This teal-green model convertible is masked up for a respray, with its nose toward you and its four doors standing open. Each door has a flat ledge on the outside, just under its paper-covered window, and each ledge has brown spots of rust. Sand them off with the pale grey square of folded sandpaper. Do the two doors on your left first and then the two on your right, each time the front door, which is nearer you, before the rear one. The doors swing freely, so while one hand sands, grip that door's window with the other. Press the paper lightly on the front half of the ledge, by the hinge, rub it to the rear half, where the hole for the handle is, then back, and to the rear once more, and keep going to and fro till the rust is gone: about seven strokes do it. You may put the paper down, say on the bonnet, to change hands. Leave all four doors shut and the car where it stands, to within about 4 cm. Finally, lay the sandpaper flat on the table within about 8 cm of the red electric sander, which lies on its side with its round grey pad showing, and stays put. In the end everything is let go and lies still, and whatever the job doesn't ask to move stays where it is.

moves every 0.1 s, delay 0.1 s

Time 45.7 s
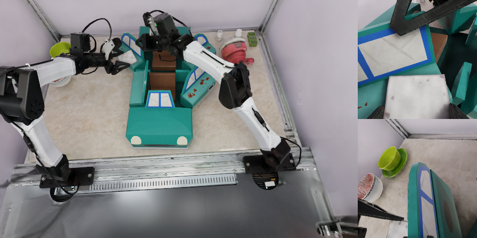C565 R455661415420542543560558555015 L441674403576547545547510412069

L500499501
L488514502497494508490
L476529503492487516490
L463530515483468512490
L454525527477451504490
L446522534472437495490
L438519541471426490490
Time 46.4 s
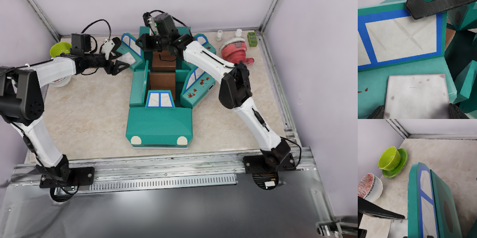C565 R455661415420542543560558555015 L440675403568553550562494422069

L449521531476446493490
L459524521483466499490
L469528505496495510490
L480531490506517517490
L486533476516534523490
